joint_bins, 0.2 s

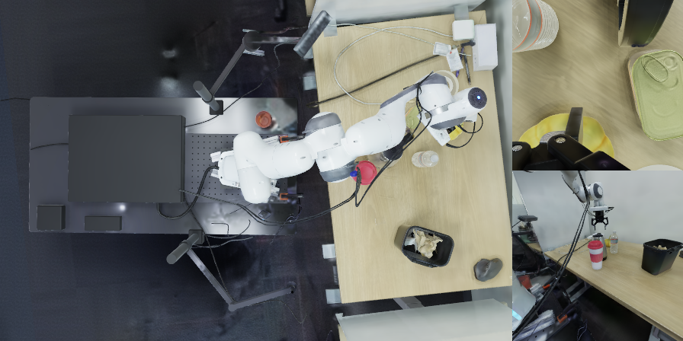R joints 11 36 8 -77 -8 106 -20, 665 180 192, -12 -12 -99, -64 77 -2, 88. Camera 54 -12 1997, -2 0 -100, 100 1 -2

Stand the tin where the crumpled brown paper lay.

131 133 132 131 125 129 119 255
